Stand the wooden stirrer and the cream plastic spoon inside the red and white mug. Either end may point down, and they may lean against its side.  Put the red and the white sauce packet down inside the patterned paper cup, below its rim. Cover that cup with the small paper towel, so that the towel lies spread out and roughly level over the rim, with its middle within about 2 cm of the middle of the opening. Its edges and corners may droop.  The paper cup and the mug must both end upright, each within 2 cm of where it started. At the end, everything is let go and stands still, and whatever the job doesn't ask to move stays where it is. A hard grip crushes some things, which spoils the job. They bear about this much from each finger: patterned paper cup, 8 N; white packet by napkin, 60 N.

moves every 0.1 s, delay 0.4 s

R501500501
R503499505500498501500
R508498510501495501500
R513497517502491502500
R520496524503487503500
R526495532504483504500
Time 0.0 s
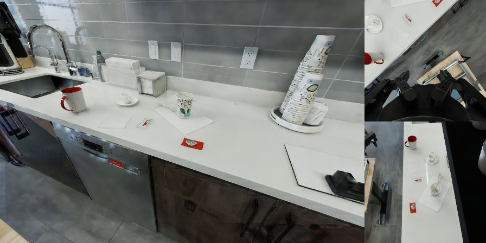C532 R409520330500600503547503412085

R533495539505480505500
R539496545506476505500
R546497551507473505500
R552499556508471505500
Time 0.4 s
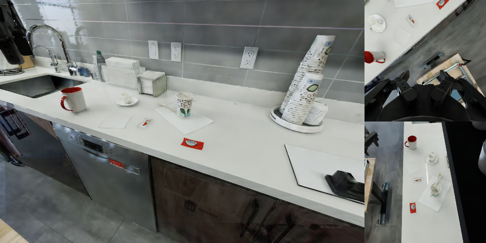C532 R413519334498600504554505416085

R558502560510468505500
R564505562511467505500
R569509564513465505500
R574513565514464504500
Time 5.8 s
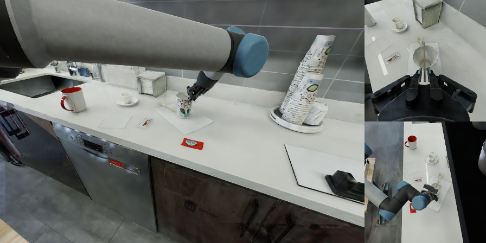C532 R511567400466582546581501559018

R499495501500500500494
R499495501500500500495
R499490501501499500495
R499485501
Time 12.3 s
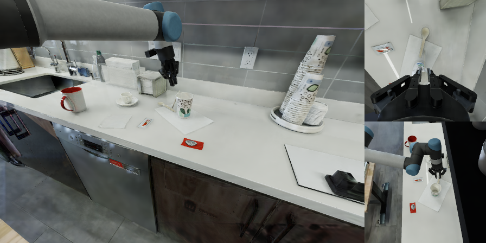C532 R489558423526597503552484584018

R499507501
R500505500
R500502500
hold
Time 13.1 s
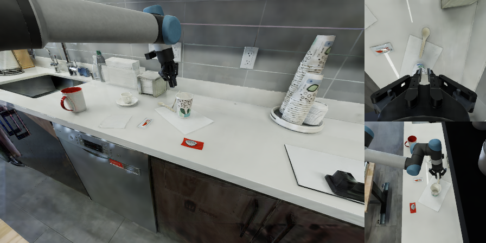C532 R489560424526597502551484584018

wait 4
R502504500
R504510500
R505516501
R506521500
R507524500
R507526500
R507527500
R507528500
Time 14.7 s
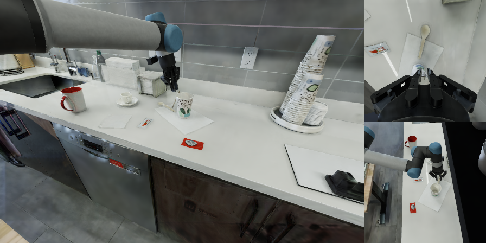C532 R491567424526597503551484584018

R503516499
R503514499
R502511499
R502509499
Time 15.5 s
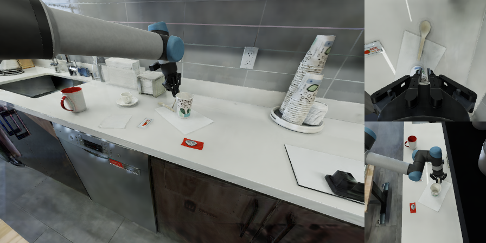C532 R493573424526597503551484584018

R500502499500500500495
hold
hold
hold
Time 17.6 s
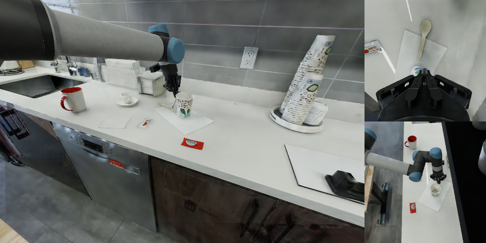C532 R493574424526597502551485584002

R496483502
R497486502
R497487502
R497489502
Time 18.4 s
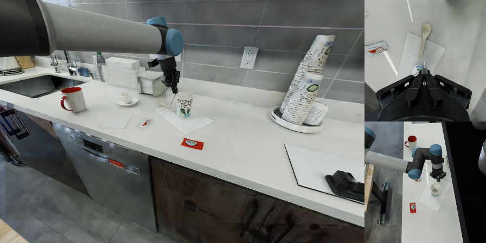C532 R491568424526597502551485584002

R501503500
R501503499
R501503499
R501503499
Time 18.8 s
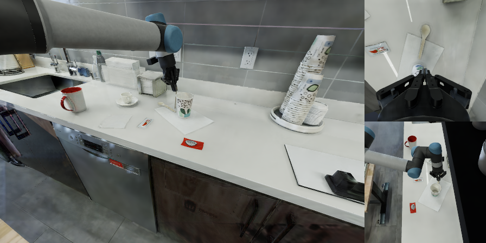C532 R491566424526596503551484584002

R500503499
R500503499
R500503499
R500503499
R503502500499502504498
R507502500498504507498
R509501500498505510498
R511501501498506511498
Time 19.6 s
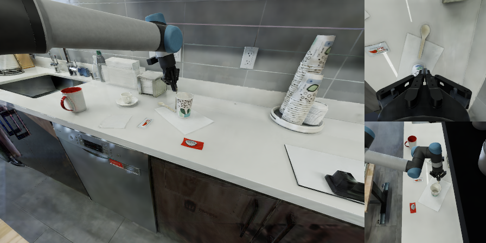C532 R491566424526596503551484584002

R509502500498505509498
R507502500499504506498
R505503500499502504514
R503503500499501502507
R502504500500501501507
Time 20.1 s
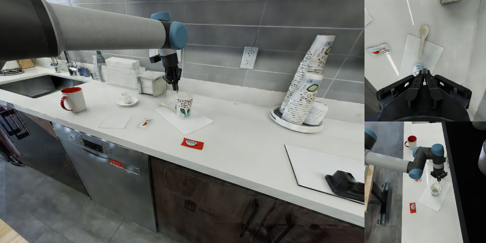C532 R492566424519598501556489582002

R502504500500501501507
R501503500
R501503500
hold
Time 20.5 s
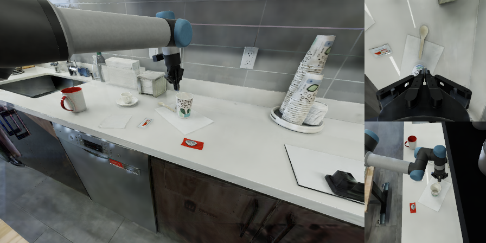C532 R493565424516599500557491582012

hold
hold
hold
hold
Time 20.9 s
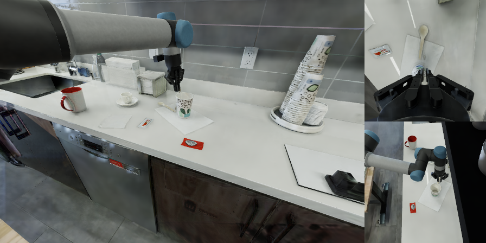C532 R494566424515599500558491581009

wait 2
R500498500
R500497500
R500491500
R500485500
R500486500
R498484498500500500511
R497482495500500500511
R495481494500500500511
R496482494500500500511
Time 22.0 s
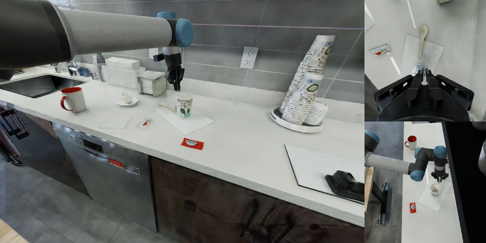C532 R494564424515599500558491581009

R497485496
R498488497
R499491498
R500492499
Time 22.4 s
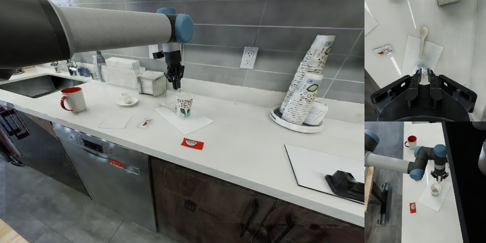C532 R493562423515599499558492581020

R500492499
R500493499
R500494500
R500497500
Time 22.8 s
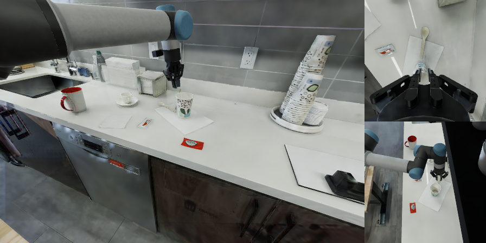C532 R492561423515599499558492581020

hold
hold
hold
hold
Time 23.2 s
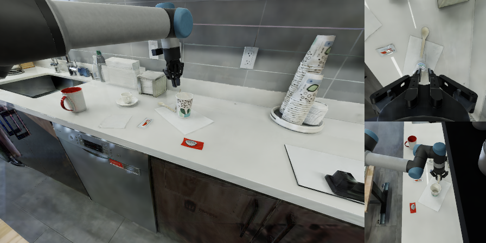C532 R492559423515599500558491581020

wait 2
R501502500501504501500
R501502499503508502500
R502503498504515503500
R503503497506521505500
R504503496508527507500
R504502496509532509500
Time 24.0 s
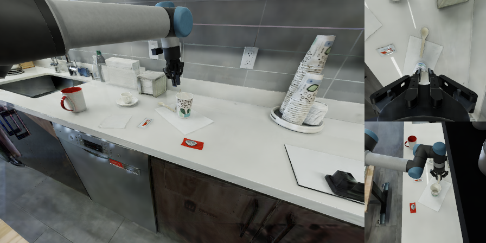C532 R493559423515599500559491580020

R505502495510537510500
R505501495511541512500
R506501494511545513500
R506500494510547515500
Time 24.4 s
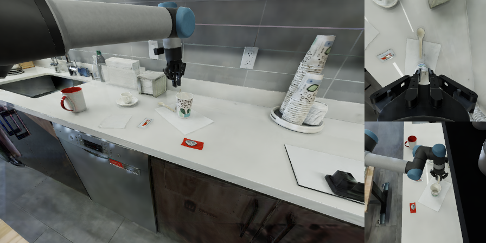C532 R493559422511599503573490568020

R506499494510548516500
R507498494509549517500
R507497494509549517500
R507496495508547518500
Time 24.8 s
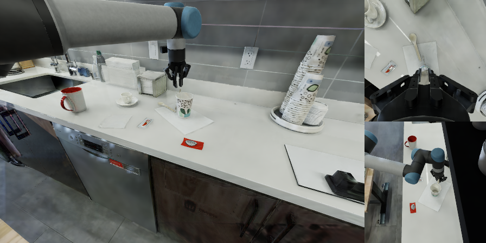C532 R495560421503599510592493538020

R506495495507545518500
R506495495506543518500
R506495495505539517500
R505495496504535515500
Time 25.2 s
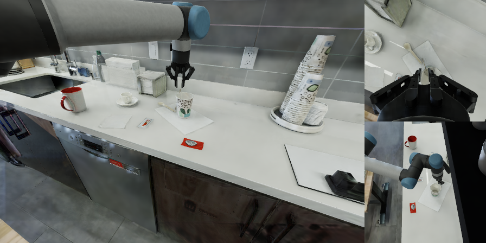C532 R496559420495598518600505498020

R505495496503530514500
R504496497502524511500
R502497498502517508500
R501498498501511506500
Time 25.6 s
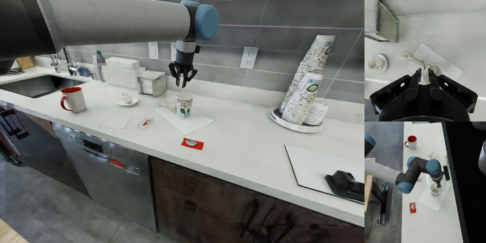C532 R498558419489596526592520465020

R500499499501506503500
R500500499500503502500
hold
hold
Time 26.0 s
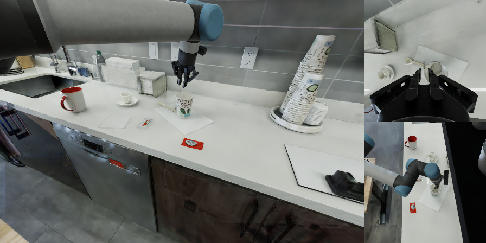C532 R499557418486594530581528449020

hold
hold
hold
hold
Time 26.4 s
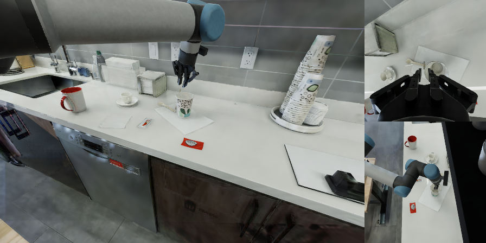C532 R499557418486594530580529447020

R499505502500501500500
R497511504
R496516505500502501500
R495519506500503501500
R495520507
R495521507
R495517506
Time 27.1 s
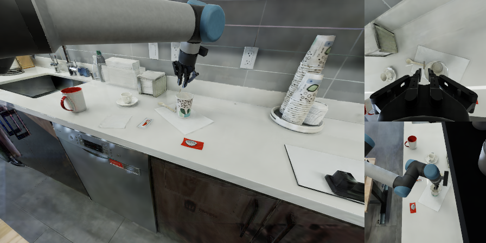C532 R499558418485594531579530446020

R496516505
R496514503
R496512503
R497510502
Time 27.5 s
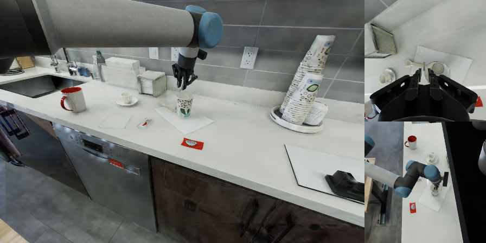C532 R498561419486594531578530445020

R497509502
R497508502
R498507502500499500480
R498506502500499500480
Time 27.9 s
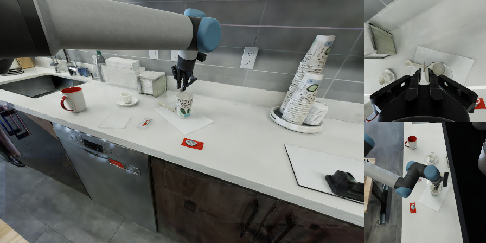C532 R498563420486594531577530444020

R499504502500499500480
R499502501
R500499501500500500493
R500497500500500500495
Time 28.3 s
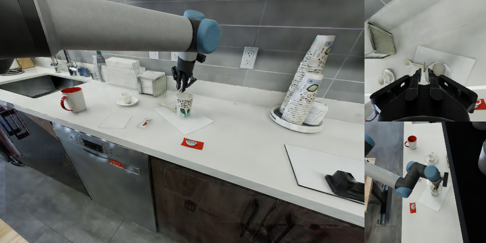C532 R497564420486594531578530445020

R500491500500500500495
R500485500500500500495
R501479500
R501475500
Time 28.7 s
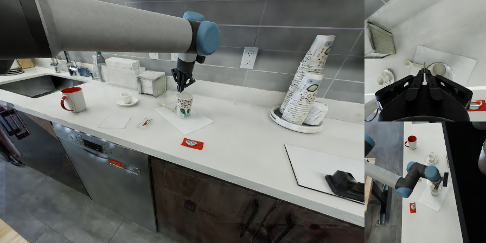C532 R497564420486594531578530445005

R501475500
R501480500
R501485500
R501490500
R501493499
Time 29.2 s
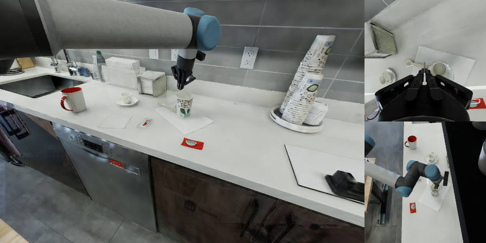C532 R497560420485594531578530445005

R501495499
R501496499
R501496499
R501496500
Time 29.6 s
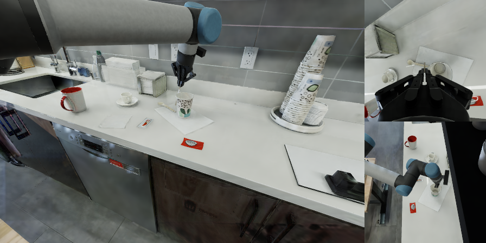C532 R497558420485594531578530445005

R501497500
R501497500
hold
hold
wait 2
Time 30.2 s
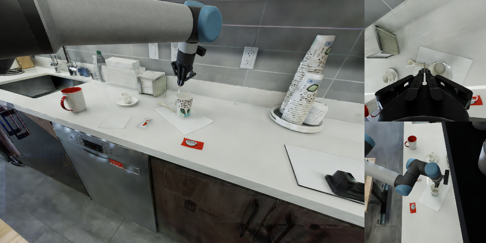C532 R497557421486594531578530445005

hold
R490498503499500500495
R462493514497500499495
R420484527494499496495
R370473538492498493495
R384476533493498494495
R348468532493498491495
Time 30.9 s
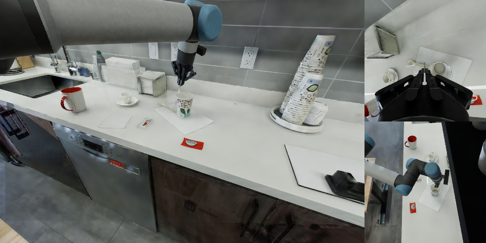C532 R496557421486594531578530445005

R383475522495499493495
R348468517495499490495
R381475510496499492495
R345467503497499489495
